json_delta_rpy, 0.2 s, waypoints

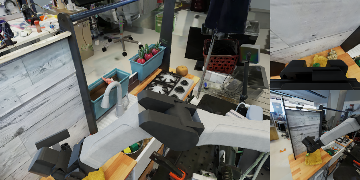R 535 311 163, 77 -19 -61, -26 -96 -3, 19. Camera 132 436 777, 47 -63 -61, -80 -60 0

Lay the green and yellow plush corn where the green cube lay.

{"arm": {"position": {"x": -14.0, "y": -23.0, "z": 41.2}, "rotation": {"roll": 2.0, "pitch": -2.3, "yaw": -5.8}, "grip": 0.00}}
